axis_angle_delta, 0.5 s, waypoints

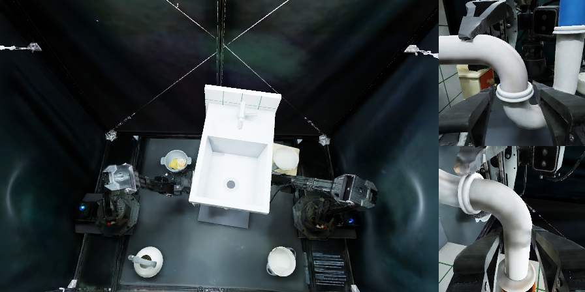R 141 -14 217, 13 95 -28, 1 28 96, 29. L 97 -5 169, 3 -98 18, -100 -3 0, 43. Camera -219 2 1236, 44 -1 -90, 2 -100 2

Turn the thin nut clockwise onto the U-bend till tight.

right position: 0.1 0.0 0.0; rotation: 0.57 -0.35 -0.74 0.1; gripper: 0.0
left position: 0.2 0.2 -0.2; rotation: 0.03 0.00 -1.00 22.4; gripper: 0.0
